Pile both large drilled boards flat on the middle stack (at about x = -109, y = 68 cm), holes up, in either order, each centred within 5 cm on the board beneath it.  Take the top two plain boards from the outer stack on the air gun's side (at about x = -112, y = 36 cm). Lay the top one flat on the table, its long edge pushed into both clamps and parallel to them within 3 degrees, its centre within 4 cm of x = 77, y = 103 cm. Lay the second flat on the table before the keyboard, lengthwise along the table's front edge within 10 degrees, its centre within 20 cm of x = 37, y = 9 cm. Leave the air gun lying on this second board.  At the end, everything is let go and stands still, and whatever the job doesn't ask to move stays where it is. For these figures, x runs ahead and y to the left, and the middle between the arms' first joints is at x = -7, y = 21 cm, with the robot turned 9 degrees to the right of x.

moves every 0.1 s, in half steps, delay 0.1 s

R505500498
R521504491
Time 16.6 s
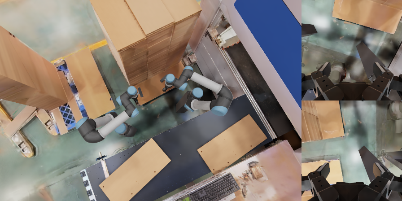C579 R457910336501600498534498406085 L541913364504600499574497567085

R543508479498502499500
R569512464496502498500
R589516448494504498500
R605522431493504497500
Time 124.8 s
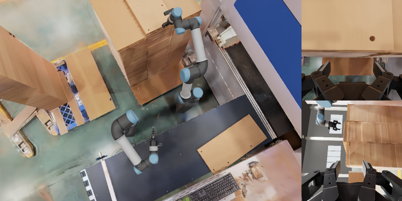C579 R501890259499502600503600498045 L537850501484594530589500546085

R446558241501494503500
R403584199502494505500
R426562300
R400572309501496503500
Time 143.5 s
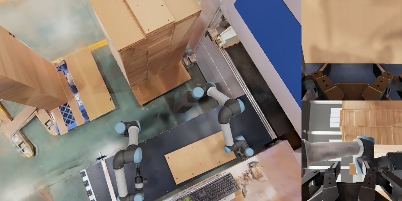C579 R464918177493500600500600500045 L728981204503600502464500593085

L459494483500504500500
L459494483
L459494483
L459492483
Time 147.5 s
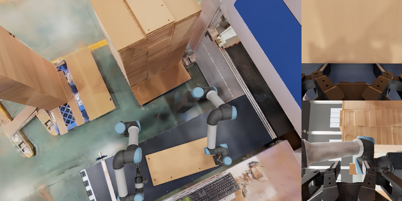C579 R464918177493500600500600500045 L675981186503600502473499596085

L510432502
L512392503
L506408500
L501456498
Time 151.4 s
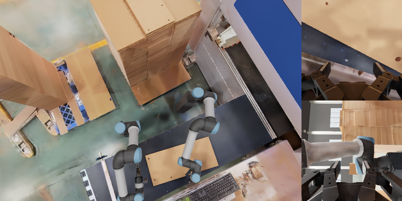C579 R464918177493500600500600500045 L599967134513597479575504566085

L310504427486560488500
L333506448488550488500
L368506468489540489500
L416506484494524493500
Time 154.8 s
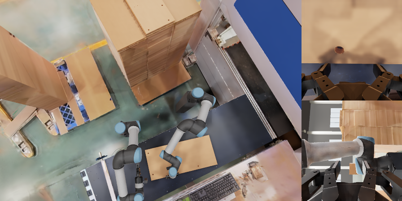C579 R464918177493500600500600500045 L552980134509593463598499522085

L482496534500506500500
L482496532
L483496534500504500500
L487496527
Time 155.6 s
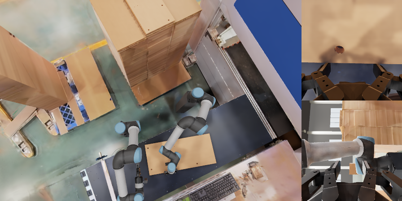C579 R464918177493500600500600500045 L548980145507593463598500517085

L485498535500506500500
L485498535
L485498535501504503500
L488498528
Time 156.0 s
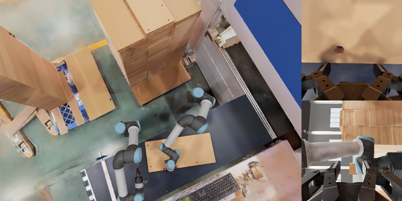C579 R464918177493500600500600500045 L546980150506593463599500515085

L488498528502504501500
L488498530
L487498536500506500500
L487498536
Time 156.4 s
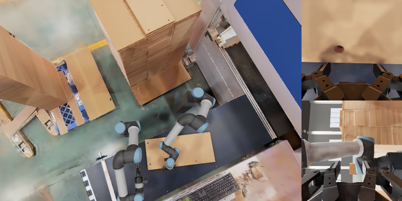C579 R464918177493500600500600500045 L544980155505593463599500513085

L487498536500506500500
L487500536
L487500536502504501500
L490498528
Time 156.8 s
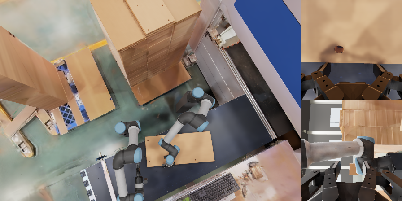C579 R464918177493500600500600500045 L542980160504593462600499510085

L490498528502504501500
L491498531
L489498537500506500500
L489500537
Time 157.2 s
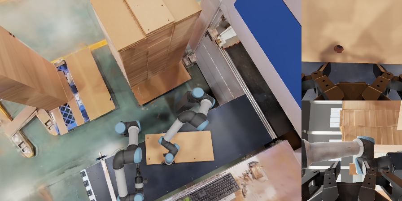C579 R464918177493500600500600500045 L541979165503593463600500508085

L490500535500506500500
L490500535
L492498536502504501500
L492498529
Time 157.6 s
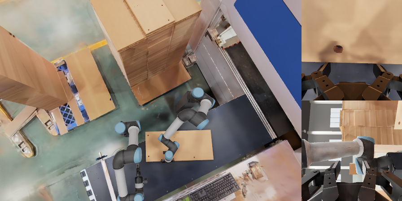C579 R464918177493500600500600500045 L539979171502593462600499505085

L494498530502504501500
L491500531
L491498537500504500500
L491498537500504500500
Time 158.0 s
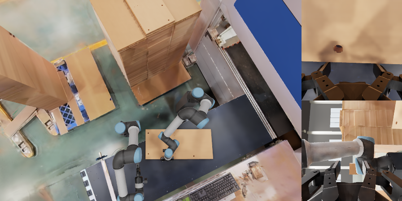C579 R464918177493500600500600500045 L538979176502593463600500503085

L493498536500506500500
L492500536
L492500536502504501500
L492500529
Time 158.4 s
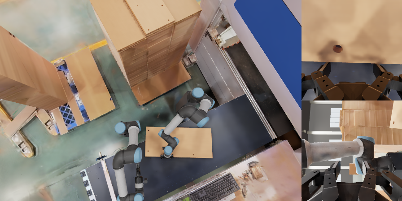C579 R464918177493500600500600500045 L537979182501593462600499500085

L496490509
L499482493
L500438485
L501396483
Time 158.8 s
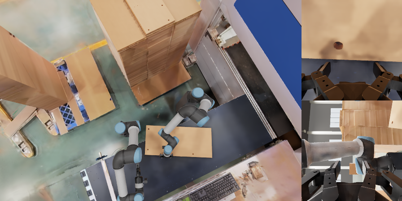C579 R464918177493500600500600500045 L536978184500593463600499499085

L501412487
L501458492
L503494497
L503494499
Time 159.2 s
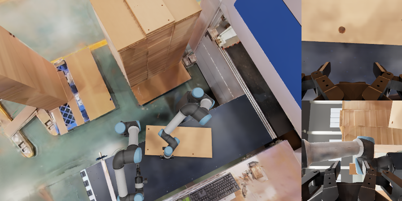C579 R464918177493500600500600500045 L536966182500593463600499499085

L503496499
L503496499
L503496499
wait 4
L496502509499502497500
L484506539499502491500
L468510582499506482500
L455510624496508472500
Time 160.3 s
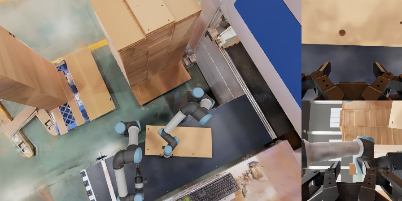C579 R464918177493500600500600500045 L535966184502593463600498499085

L451508659491512464500
L456502683484516456500
L467492699476522453500
L480478702466528451500
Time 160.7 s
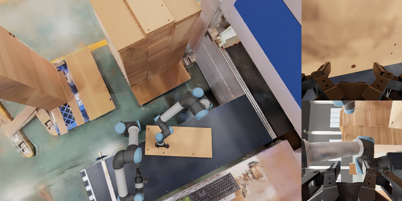C579 R464918177493500600500600500045 L527967215521587456596473492085

L491466698458536454500
L498454686450544459500
L501446669447550467500
L501440652443556472500
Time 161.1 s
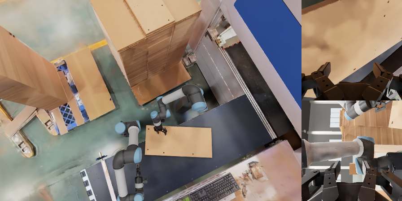C579 R464918177493500600500600500045 L526962246531568433583447484085

L497438637444560479500
L491440624447564487500
L486446611453562493500
L483456597460558498500
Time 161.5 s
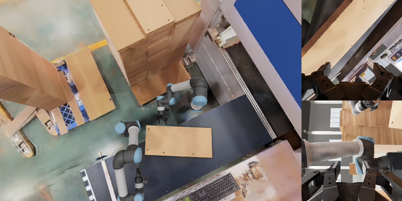C579 R464918177493500600500600500045 L526951272508535407566428479085

L484466580467550501500
L487476562478540501500
L492486540487524501500
L494494519494510500500
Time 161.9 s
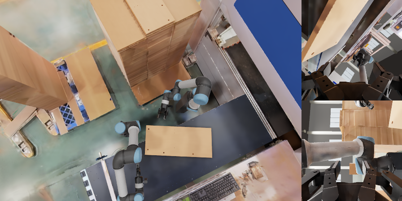C579 R464918177493500600500600500045 L524944287475513404558422475085

L497500507
L497500503
hold
L497500503
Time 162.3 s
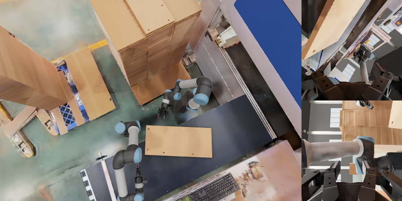C579 R464918177493500600500600500045 L524944289473512404557422475085

hold
L496500498496502498500
L493502486488504493500
L487508473474508485500
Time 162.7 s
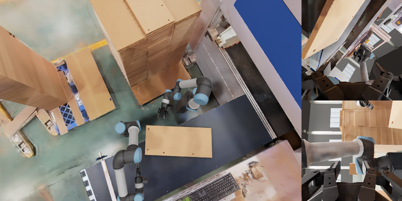C579 R464918177493500600500600500045 L523944289473511404557422475085

L482520460463512476500
L475538457457518467500
L470560457460522461500
L468584463467528456500
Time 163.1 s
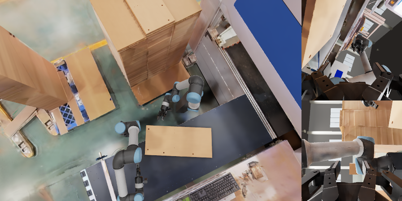C579 R464918177493500600500600500045 L519948282464494407541409490085

L475606468474530452500
L484622476483530454500
L495622481491526459500
L503606488497522466500
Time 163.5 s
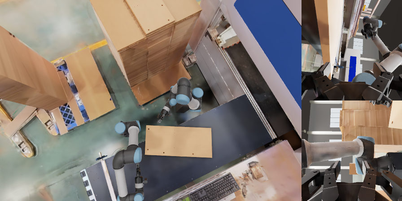C579 R464918177493500600500600500045 L515964277448492415516401500085

L506570492500514478500
L505534498500506489500
L503510497
hold
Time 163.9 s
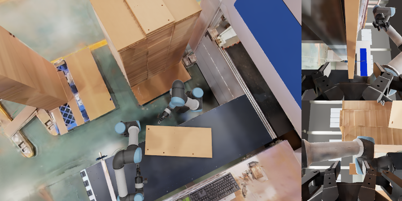C579 R464918177493500600500600500045 L516978276438500421500400500085

hold
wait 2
L493500491500500500460
L484500480500500500460
L480498474500500500463
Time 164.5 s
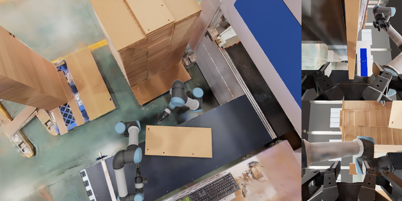C579 R464918177493500600500600500045 L515979275438500421500400500074

L481498477500500500479
L484498480500500500495
L486498481
L489500485
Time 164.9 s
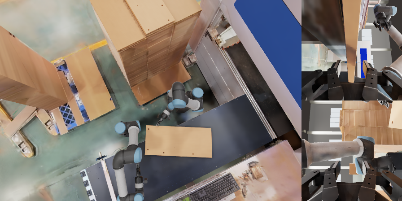C579 R464918177493500600500600500045 L512978271438500421500400500045

L491500485
L490500487
L491500485
L492500488
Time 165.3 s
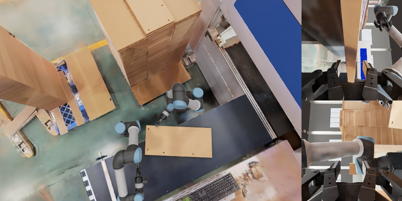C579 R464918177493500600500600500045 L510978268438500421500400500045

L494500489
L493500491
L493500491
L494500493
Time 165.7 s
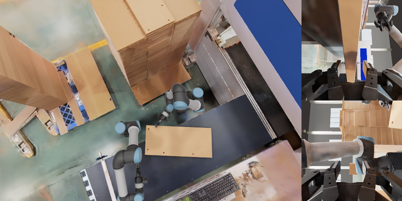C579 R464918177493500600500600500045 L508978266438500421500400500045

L496500494
L496500494
L497500492
L496502494
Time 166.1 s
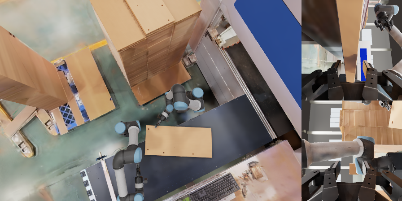C579 R464918177493500600500600500045 L507978265438500421500400500045

L498502495
L498502495
L498500495
L498500495
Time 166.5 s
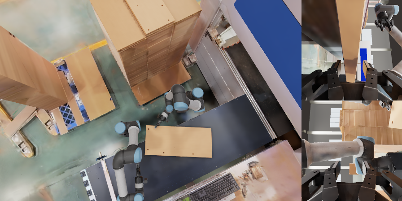C579 R464918177493500600500600500045 L507978264438500421500400500045

L498500495
L498500495
L496500494
L496500494
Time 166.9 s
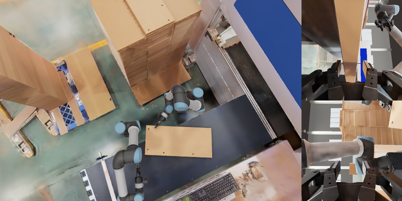C579 R464918177493500600500600500045 L506978264438500421500400500045

L498502495
L499502497
L501502498500500500460
L500500500500500500460
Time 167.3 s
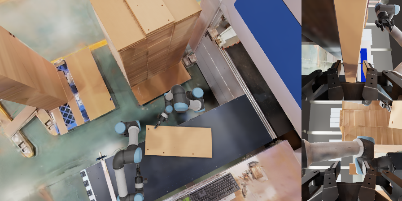C579 R464918177493500600500600500045 L506978263438500421500400500043

L500500500500500500460
L500500500500500500474
L500498500500500500482
L498498499500500500482
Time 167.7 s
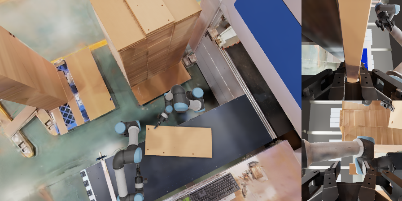C579 R464918177493500600500600500045 L506978263438500421500400500018

L498498499500500500482
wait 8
L499498508
L496498516
L494498526499502502490
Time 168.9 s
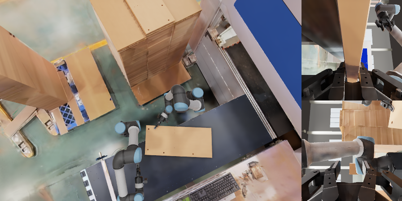C579 R464918177493500600500600500045 L506978263438500421499400500018

L493500532499504502490
L493500536500506500490
L493502536
L492500534501506498490
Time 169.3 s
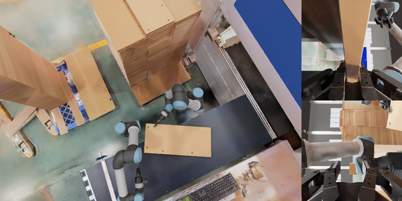C579 R464918177493500600500600500045 L505978268437500423500400500018

R512504503 L492502534
R522508505 L494502534500506500490
R530512506500498500500 L494502534
R530514506497496501500 L496502535500506500490
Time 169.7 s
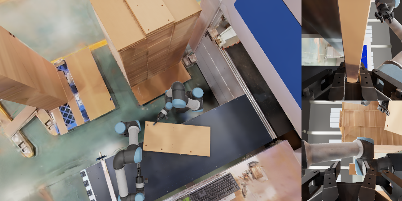C579 R466919178493500600500600500045 L503978274435500424500400500018

R532514507 L494502534
R532514507 L496502535500506500490
R524512504 L497502529
R524514504498498499500 L497502529
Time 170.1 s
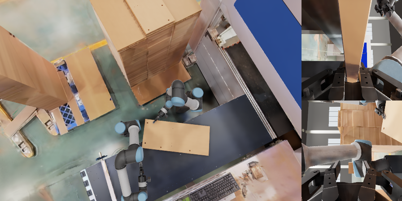C579 R471921179491502600500600498045 L502978280433500426500400500018

R526514505 L496502531500504500490
R532514507 L496502535
R532514507498498499500 L498502536501506498490
R530516506 L496502535
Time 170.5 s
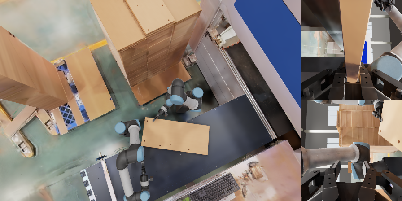C579 R476923180490503599500600497045 L502978285431500427501400500018

R530516506498496499500 L497502533500506500490
R524512504 L497502527
R526512505 L499504528498506499490
R528514505498498499500 L498506530497506497490
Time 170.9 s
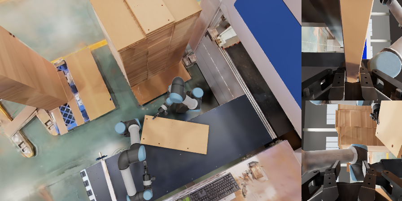C579 R480925181488504599501600496045 L501978290430500429501400500017

R532516507 L499508534497506497490
R532514507498496499500 L499510534497506497490
R530514506 L501512535499506497490
R532516507498496499500 L501512533497506497490
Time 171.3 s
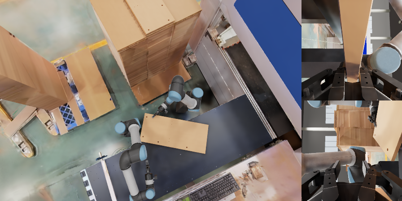C579 R486927183487505599501600495045 L500978295427499431500400501018

R524514506 L500510526
R526512506 L500512526497506497490
R526512506497498501500 L501516529497506497490
R532516507 L501520533495508496490
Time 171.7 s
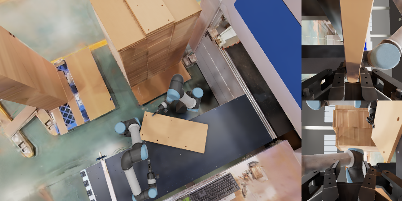C579 R491929184486506599502600494045 L500979300425499433500400502018

R531516509 L501520533493508495490
R531516509498498499500 L503520534494510493490
R531514509 L503520534494510493490
R524512506 L504518528496508494490
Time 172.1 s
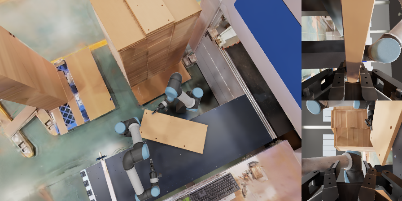C579 R496932185484508598502600493045 L500981306422498437499400504018

R524512506498498499500 L504518528495506496490
R526514506 L504520528495506496490
R532516507498496499500 L504522532494508493490
R531516509 L504520532494508493490
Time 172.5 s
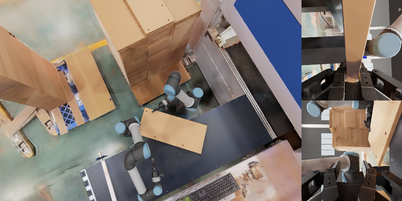C579 R500934187483509598503600491045 L500983310420497440499400506017

R531516509498496499500 L504520532494510493490
R531516509 L504520532495508496490
R526514506 L505518524496508494490
R526514506497498501500 L506518526496506494490
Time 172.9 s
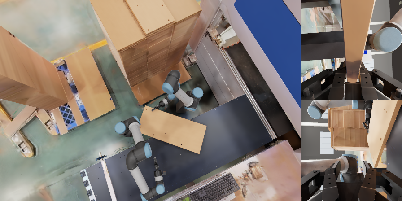C579 R505936188482510598503599490045 L499985315418497443497400508017

R527514509 L506520526496508494490
R531514509497496501500 L507522531495508496490
R531514509 L507520531495508496490
R531516509498496499500 L507520531493508495490
